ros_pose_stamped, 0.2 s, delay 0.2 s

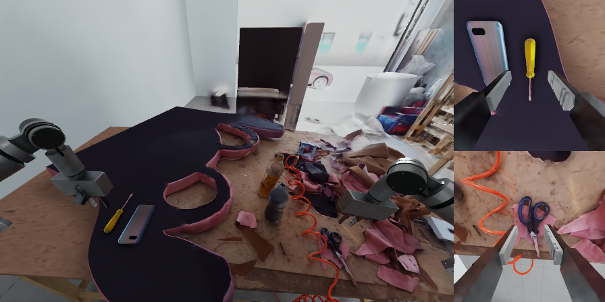R 405 -472 134, 2 14 -99, -15 -98 -14, 32. L 433 473 219, 0 0 -100, 6 100 0, 44. Base. Camera 74 0 716, 82 0 -58, -1 -100 0
right_pose: {position: {x: 0.4045, y: -0.4723, z: 0.1336}, orientation: {x: -0.994, y: 0.077, z: -0.005, w: 0.071}}
right_gripper: {position: 0.0325}
left_pose: {position: {x: 0.4325, y: 0.4726, z: 0.2190}, orientation: {x: 0.028, y: 1.000, z: -0.001, w: 0.002}}
left_gripper: {position: 0.0441}
base: {forward: 0.0000, left: 0.0000, turn_left: 0.000}

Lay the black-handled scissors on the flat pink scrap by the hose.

finished: true
